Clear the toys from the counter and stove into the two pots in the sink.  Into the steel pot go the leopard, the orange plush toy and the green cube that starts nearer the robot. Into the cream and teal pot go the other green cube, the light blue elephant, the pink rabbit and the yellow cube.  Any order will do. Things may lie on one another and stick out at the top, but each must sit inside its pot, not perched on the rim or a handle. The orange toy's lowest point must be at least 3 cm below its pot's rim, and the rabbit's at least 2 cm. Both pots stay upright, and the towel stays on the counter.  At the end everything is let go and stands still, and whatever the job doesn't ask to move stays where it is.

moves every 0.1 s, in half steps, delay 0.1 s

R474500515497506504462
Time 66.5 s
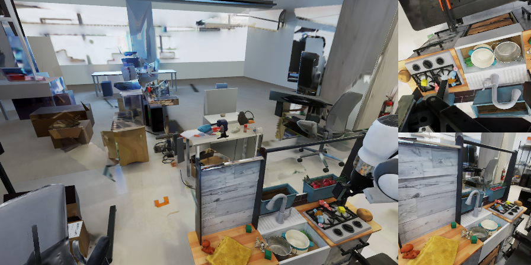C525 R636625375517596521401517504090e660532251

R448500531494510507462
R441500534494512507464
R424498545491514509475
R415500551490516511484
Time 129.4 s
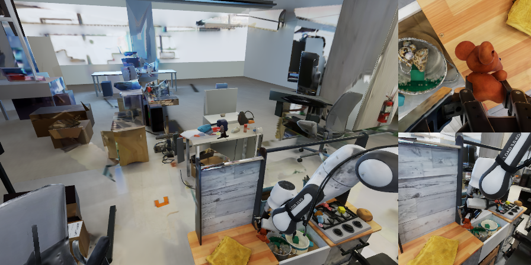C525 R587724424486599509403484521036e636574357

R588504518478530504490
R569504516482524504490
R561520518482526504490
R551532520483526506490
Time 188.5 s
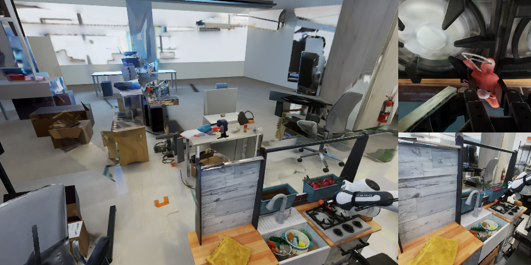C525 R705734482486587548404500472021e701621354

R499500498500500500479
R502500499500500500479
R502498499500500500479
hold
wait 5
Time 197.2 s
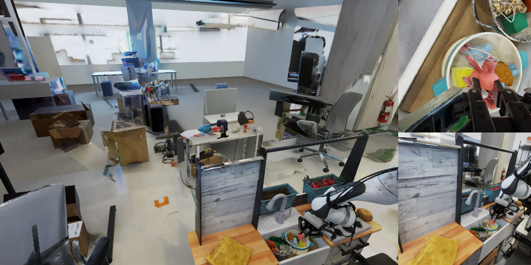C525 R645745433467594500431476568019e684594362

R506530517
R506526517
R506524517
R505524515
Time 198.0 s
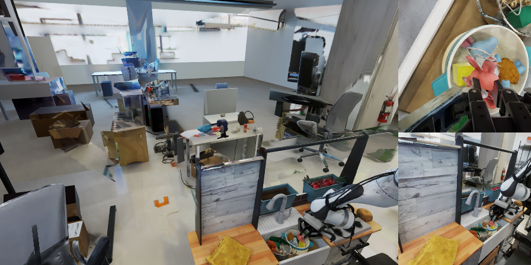C525 R646749435467594501430475567019e683598363

R499496503
R500494500
R501494497
R501496497
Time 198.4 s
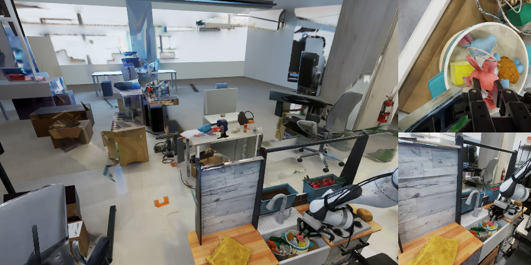C525 R646749436468595501430475567019e683599363

R501496497
R501496497
R501496497
R501496497
R501494497
R501494497498502501522
R501494497498502501522
R500496496498502501522
R500496496500500500513
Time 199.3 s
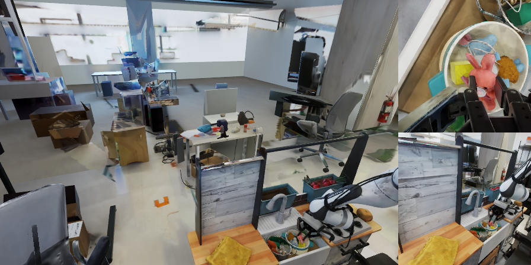C525 R646749436468595502430475567037e683599363

R500496496
R499498494
R499498494
R500498496
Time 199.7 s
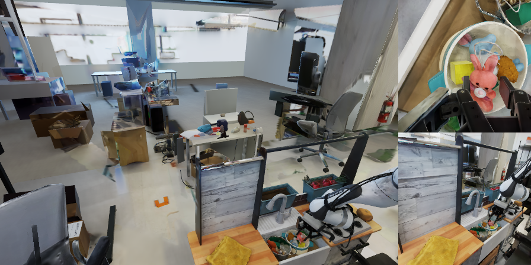C525 R646749436468595501430475567041e683599363

hold
hold
hold
hold
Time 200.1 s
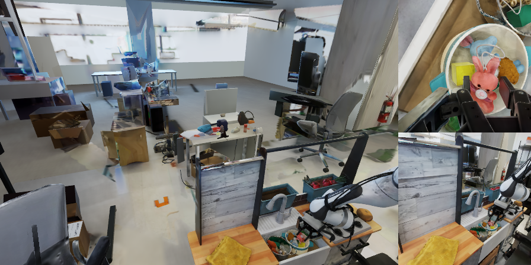C525 R646749435468595501430475567041e683597363

R501474502
R500448500
R490412493
R481386482
R467370467
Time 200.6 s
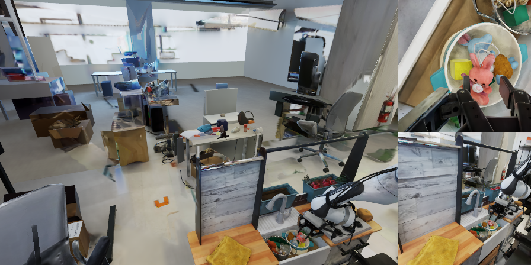C525 R646741436468595502430475566041e682590362

R458364453
R467400458
R478438468
R491472480
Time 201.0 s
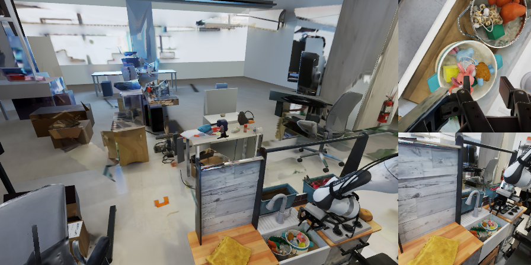C525 R642725432468595502429475566041e682577359

R493492490
R492500497
R493500503
R490498507
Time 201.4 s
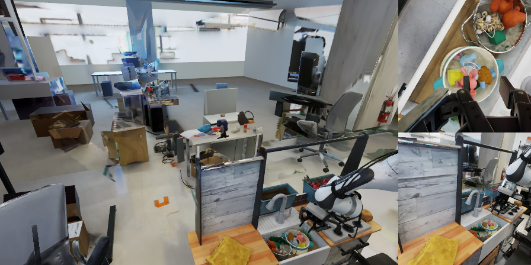C525 R642724429469595501429476567041e682574357

R491498509
R494500507
R498502505
R500502504
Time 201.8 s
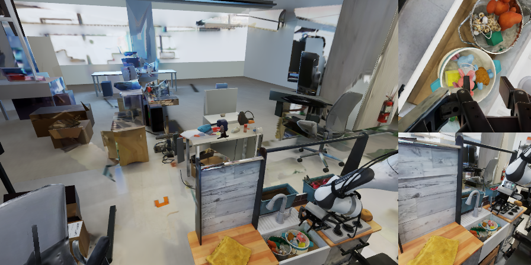C525 R641723430468595501430475567041e682574357

R500504504
R500504504
R500504504
R500504504
R500504504
R499504503
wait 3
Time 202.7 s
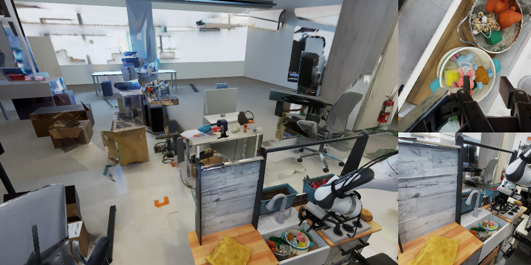C525 R641724430467595502430475567041e682575357

hold
hold
hold
R500480487500500500540
R499460474500500500540
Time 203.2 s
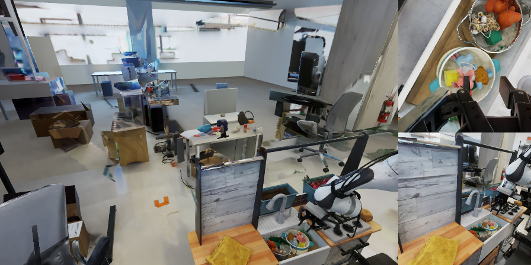C525 R641724430467594502430475567043e682574357

R498432453500500500540
R499406432499500498537
R503386417499500498528
R504374405498500496519
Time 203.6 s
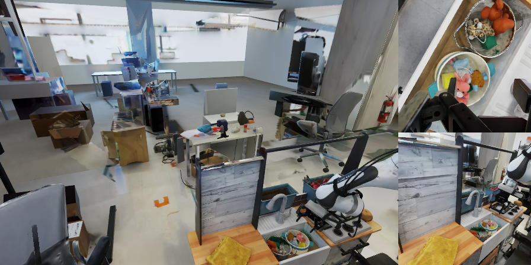C525 R639716427466594502430473566081e683568353

R506372400498502496509
R508374395496502495500
R512406413496502495500
R514440431495502494500
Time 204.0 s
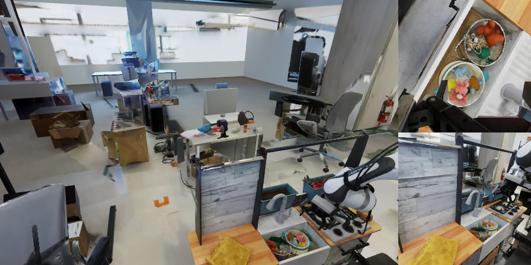C525 R638700418465594503431472566090e684555345

R514468449496500495500
R510484460494500496500
R508490470
R508490474
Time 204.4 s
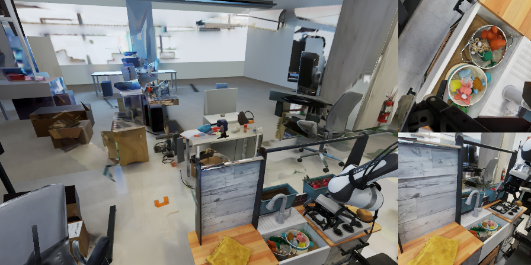C525 R638698414467594502430474566090e682550340

R508488479
R507488486
R506490493
R503496496
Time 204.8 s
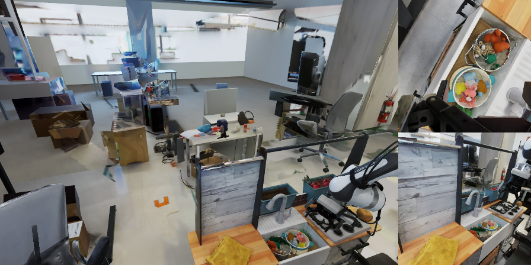C525 R639696412467595501430475568090e682548339

hold
R498504501
R497504504
R498504505
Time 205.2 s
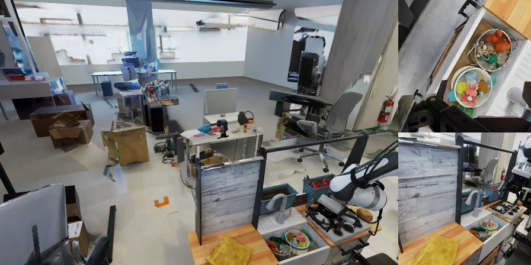C525 R640696411468595501430476567090e681547338

R498504505
R498504505
R498504505
R498504505
R498504505
R498504505
R498504505
R498504505
R498504505
R499502503
hold
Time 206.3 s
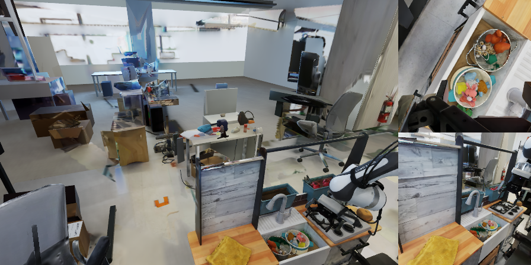C525 R639696412467594501430475567090e681548338

hold
hold
hold
hold
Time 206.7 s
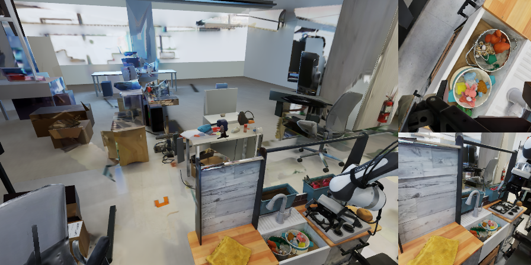C525 R639696412467594501430475567090e681548339

done
